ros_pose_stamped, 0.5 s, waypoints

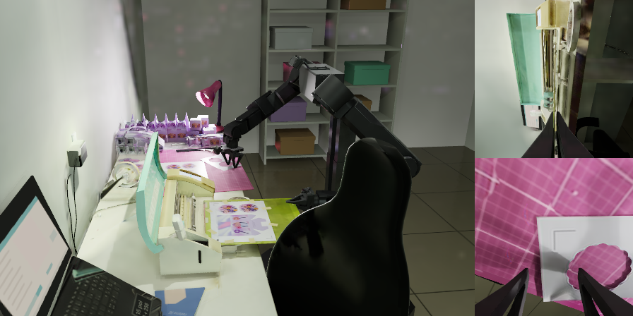R 333 -272 17, 1 1 -100, 55 -83 0, 54. L 154 223 41, 100 -1 2, 2 -1 -100, 2. Camera 502 1789 805, -9 -94 -34, -100 9 0
right_pose: {position: {x: 0.3335, y: -0.2723, z: 0.0169}, orientation: {x: -0.958, y: -0.287, z: -0.007, w: 0.001}}
right_gripper: {position: 0.0538}
left_pose: {position: {x: 0.1536, y: 0.2228, z: 0.0407}, orientation: {x: -0.495, y: 0.496, z: -0.509, w: 0.501}}
left_gripper: {position: 0.0017}

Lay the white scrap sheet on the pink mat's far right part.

right_pose: {position: {x: 0.3306, y: -0.2725, z: 0.0113}, orientation: {x: -0.959, y: -0.285, z: -0.007, w: -0.003}}
right_gripper: {position: 0.0550}
left_pose: {position: {x: 0.1342, y: 0.2220, z: 0.0366}, orientation: {x: -0.501, y: 0.504, z: -0.499, w: 0.497}}
left_gripper: {position: 0.0000}
